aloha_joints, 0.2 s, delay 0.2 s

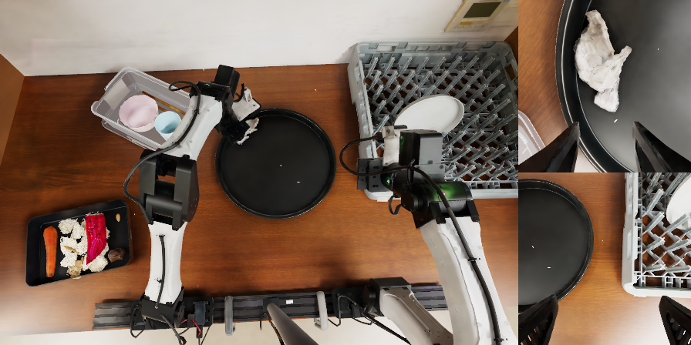R joints 0 63 59 -52 0 0, 287 -250 227, 56 -1 -83, 0 -100 1, 85. L joints -17 136 116 -59 6 31, 478 80 69, 14 -17 -97, -75 -66 0, 44. Camera 26 34 897, 36 -2 -93, -5 -100 0
[-0.296, 2.367, 2.024, -1.031, 0.109, 0.537, 0.47, 0.002, 1.101, 1.030, -0.910, 0.005, -0.003, 0.90]

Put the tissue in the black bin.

[-0.318, 2.449, 1.968, -0.894, 0.103, 0.522, 0.48, 0.002, 1.101, 1.030, -0.910, 0.005, -0.003, 0.89]
